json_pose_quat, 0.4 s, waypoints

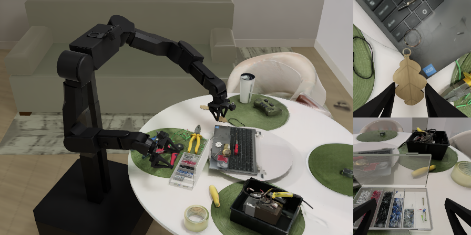R 448 -223 121, 94 2 -34, 2 -100 -1, 99. L 547 198 88, 14 -5 -99, -48 -88 -3, 42. Camera 909 -1469 1244, -28 78 -56, 94 34 0
{"right": {"position": [0.448, -0.223, 0.121], "rotation": [0.010, -0.818, -0.006, -0.575], "gripper": 0.099}, "left": {"position": [0.547, 0.198, 0.088], "rotation": [0.005, 0.966, -0.249, 0.075], "gripper": 0.042}}

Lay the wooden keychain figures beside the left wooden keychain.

{"left": {"position": [0.428, 0.286, 0.066], "rotation": [0.013, 0.981, -0.176, 0.079], "gripper": 0.000}}
